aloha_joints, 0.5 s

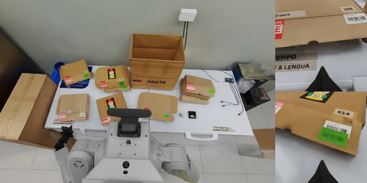R joints 15 -32 48 110 -10 -10 -8, 318 58 54, 65 64 -41, 71 -70 3, 0. L joints -39 6 42 -98 12 1 43, 249 563 51, 90 -4 -43, -5 -100 0, 0. Camera -37 -31 1364, 46 1 -89, 5 -100 2
[-0.681, 0.109, 0.729, -1.710, 0.217, 0.011, 0.749, 0.00, 0.265, -0.559, 0.835, 1.921, -0.180, -0.182, -0.145, 0.00]

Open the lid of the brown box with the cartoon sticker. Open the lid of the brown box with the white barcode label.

[-0.662, 0.103, 0.738, -1.692, 0.225, 0.004, 0.731, 0.00, 0.282, -0.531, 0.830, 1.904, -0.193, -0.166, -0.164, 0.00]
